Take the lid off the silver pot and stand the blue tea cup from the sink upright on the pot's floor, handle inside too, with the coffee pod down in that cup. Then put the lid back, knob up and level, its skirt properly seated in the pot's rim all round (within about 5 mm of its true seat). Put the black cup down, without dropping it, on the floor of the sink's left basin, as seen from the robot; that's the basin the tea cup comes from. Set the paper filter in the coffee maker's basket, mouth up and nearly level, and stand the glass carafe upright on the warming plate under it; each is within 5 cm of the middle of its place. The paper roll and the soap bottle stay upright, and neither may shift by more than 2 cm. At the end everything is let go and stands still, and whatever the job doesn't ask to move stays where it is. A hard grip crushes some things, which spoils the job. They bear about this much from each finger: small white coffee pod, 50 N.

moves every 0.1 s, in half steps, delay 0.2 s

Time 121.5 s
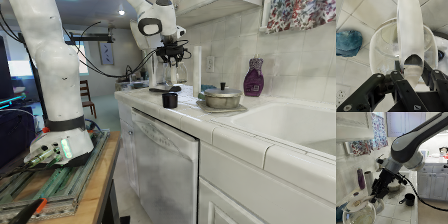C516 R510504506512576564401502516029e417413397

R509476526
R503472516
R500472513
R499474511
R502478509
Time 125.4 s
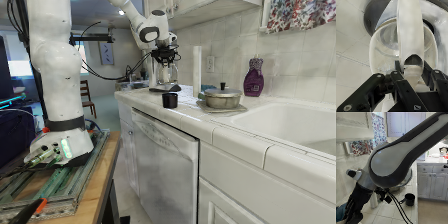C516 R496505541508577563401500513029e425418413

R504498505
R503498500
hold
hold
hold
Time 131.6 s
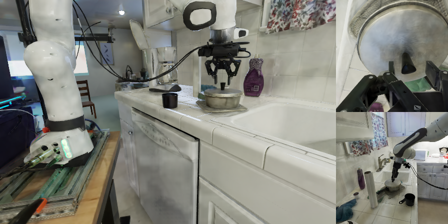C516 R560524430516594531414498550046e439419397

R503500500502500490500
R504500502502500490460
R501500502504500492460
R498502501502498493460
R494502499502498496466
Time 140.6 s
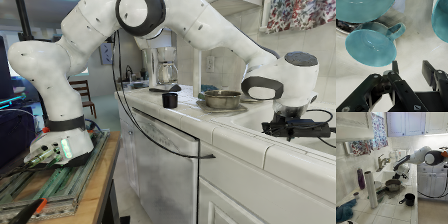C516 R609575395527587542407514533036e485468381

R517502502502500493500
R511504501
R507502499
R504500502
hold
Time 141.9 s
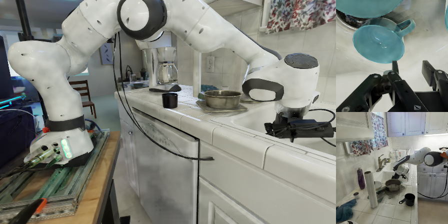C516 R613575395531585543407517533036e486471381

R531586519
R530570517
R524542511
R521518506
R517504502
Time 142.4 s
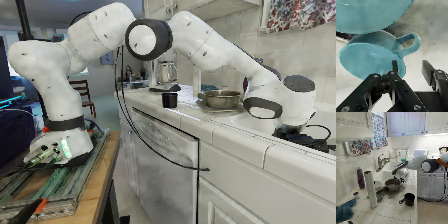C516 R615590399531584544407517533036e489483382

R511498501
R506500501494500502464
R501502502495500504464
R500504503495502504467
R498504501498502504476
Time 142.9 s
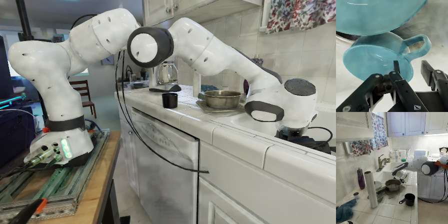C516 R618591399532584544407518533028e490487382

R497504500500500503484
R497502497498500501493
R496502495498500501495
R496502495498500501495
R495502497498500501495
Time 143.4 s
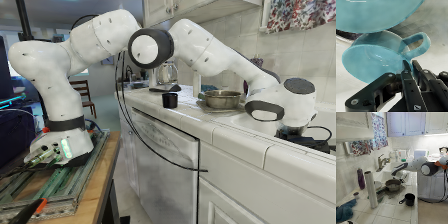C516 R618591399532585542407518533005e490488383

R496502498
R496502498
R496502498
R496502498
R496502498
R496502498
R496482498
R496464498
R494428499
R494394505
R475360517
R456342528
R425332541
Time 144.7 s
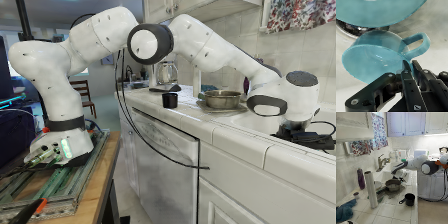C516 R620584398533585541408519534005e489483383

R398330552501496504495
R379328557502496506495
R369326558503496503495
R363328557
R358332556
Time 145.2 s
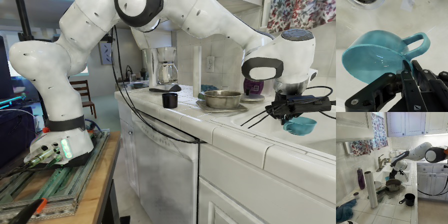C516 R613556403532585541408519533005e481459385

R349344561
R339354569
R325376580
R316396588
R307424595
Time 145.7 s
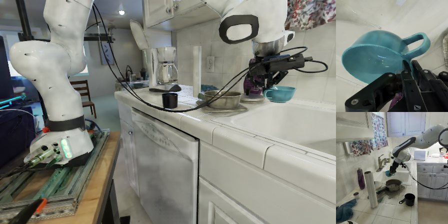C516 R595527412532585542408519533005e462433388

R304444598
R322470588
R340492576
R380512552499504496495
R413528532498504494495
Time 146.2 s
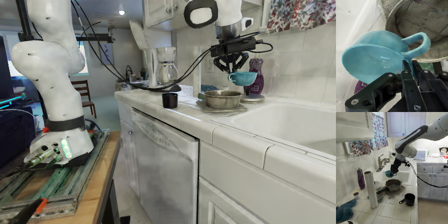C516 R566515429528586543406515531005e439418392

R447522515499504493495
R471512506499502493495
R483500504499500493495
R488492504499500493495
R491490505501500492495
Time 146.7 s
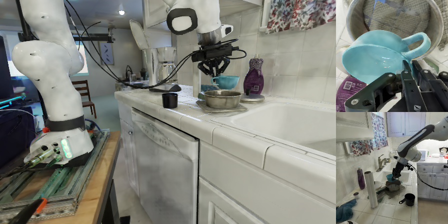C516 R554519434528586542407514533005e430415394

R491490505501500492495
R488492504499498493495
R490496503498498494495
R494498499
hold
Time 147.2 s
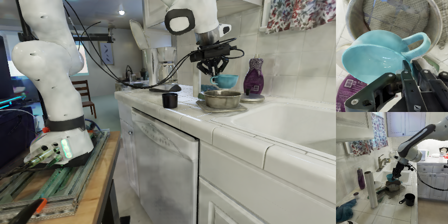C516 R553518435531585542407516534005e428415394

R502502496
R505502496
R504502499
hold
R503502503
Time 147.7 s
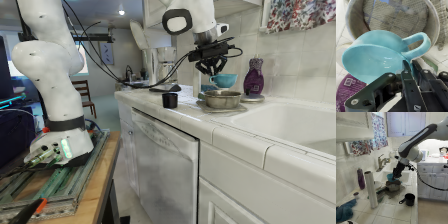C516 R552518435532585542407518533005e427415394

R503502503
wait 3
R504524502
R505546503
R507570502
R504584502
R503580500
R503570500
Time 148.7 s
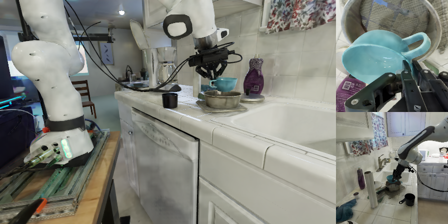C516 R553523435531585542407517534005e430415394

R504552502
R503538503
R503522503
R503510503
R503502503
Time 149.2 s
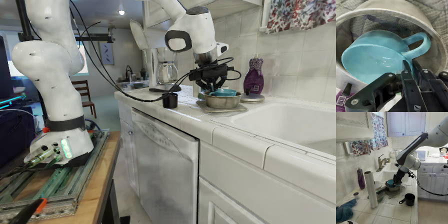C516 R553535435531585542407517534005e437418395

R503498503
R504498505
R501498504
R501500504
hold
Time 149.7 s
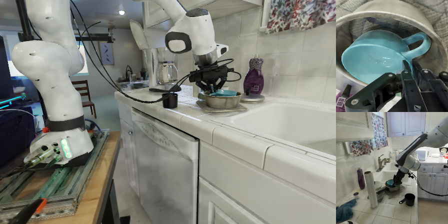C516 R553536435531585542407517533005e438418395

hold
hold
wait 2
R500504497
R500508500
R500510500
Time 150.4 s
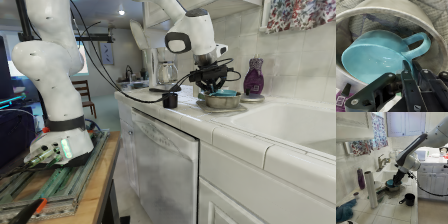C516 R553536435532585542407518533005e438418395

R500512500
R500510500
R500506500
R501502502500500500514
R500502500500500500512
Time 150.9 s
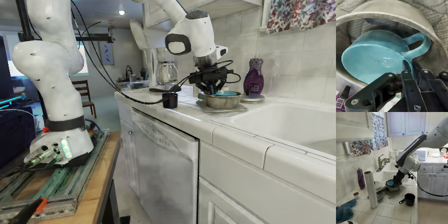C516 R553537435531585542407518533005e438418395

R500502500500500500511
hold
R500478500
R500454500
R501420502500498500509
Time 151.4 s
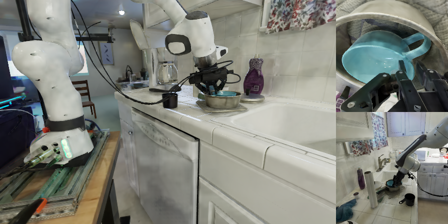C516 R553538435532585542407518533017e438418395

R498394501501500502509
R500392518504496505514
R501402533505494509508
R518422570507488512523
R536438602509482514518
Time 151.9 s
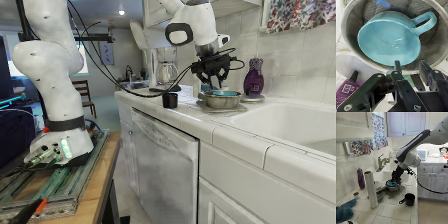C516 R556525436533584543408521532031e434417395

R557458637511476517531
R575476658512472518523
R588500668512470521517
R595518670510470522509
R598530658509472521500
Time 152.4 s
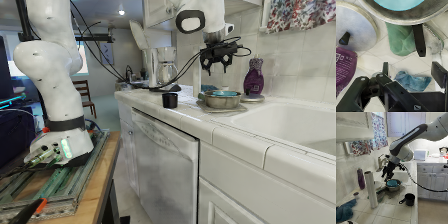C516 R562514458524582552403516520065e440420397

R602534647508476519500
R598532629507478518500
R595526616505480516500
R585524601504484515500
R580524592503486513500
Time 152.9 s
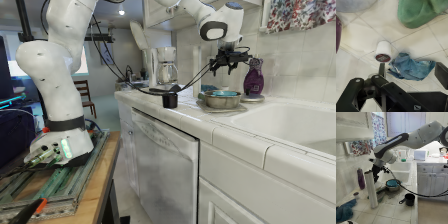C516 R576519487507580560400507502070e463436405

R565528573502490512500
R554532560500494510500
R539522532499498508500
R529510513498500507500
R519496498498502507500
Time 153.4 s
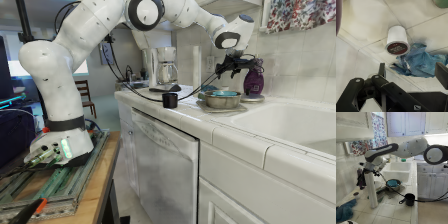C516 R586525503499578563400504493070e478457413

R511488491495502507500
R504486489495502507500
R501488489495502507500
R501490492497502505500
R501492494
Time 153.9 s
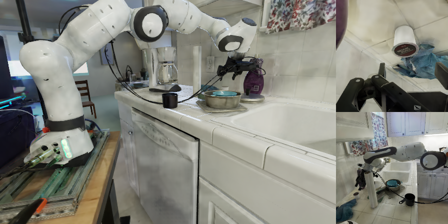C516 R588527505498578563400503493070e480465415

R501496494
hold
hold
hold
hold
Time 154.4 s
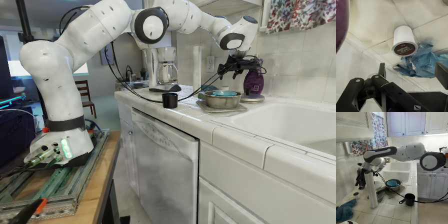C516 R589526504497579562400501494070e481466415

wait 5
R499524511
R499546524
R501568533
R503580539
R510570538
R516556536501502494500
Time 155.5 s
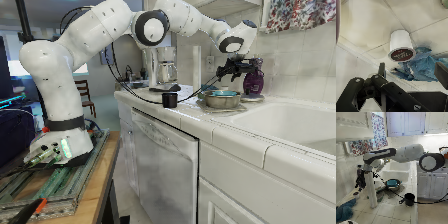C516 R587531505494579561400498493070e482469416

R519530526502502493500
R522512518502504493500
R521502514502504493500
R519498510502504493500
R517498512502504493460
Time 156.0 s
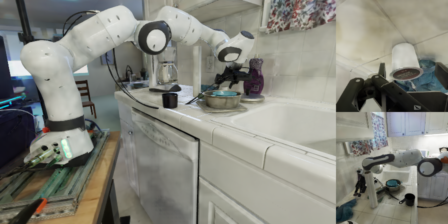C516 R586540509493579561400497492070e483475418

R514502511502504493460
R512502511501502494460
R506504508500502497460
R505504503500500497460
R504504499499500498460
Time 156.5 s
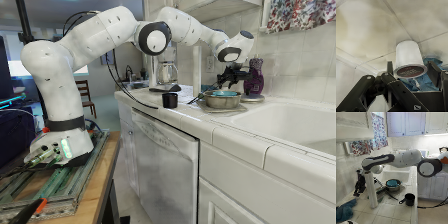C516 R588540510496579562400499493049e483475419

R503504497499500498460
R502504496500500500460
R500504497
R500504497
R500504497
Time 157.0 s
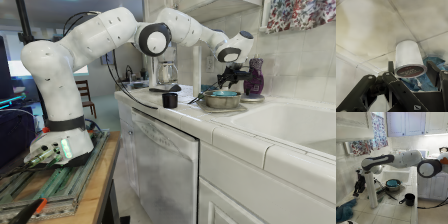C516 R589539511497578562400500494047e482476419

R500504497
R500504497
R500504497
R499504498
R497484497
R497466497
R497442493
R494420489
R483410463
R469408437
R450414394496496508490
R429422362496494508490
R410426339499492508490
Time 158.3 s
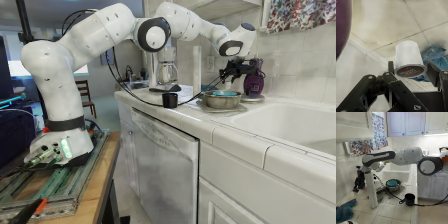C516 R592530507500578562400504496047e482470416

R395428327501492507490
R384426326501494507490
R375426328501494507490
R368434332501494507490
R366442333501494507490
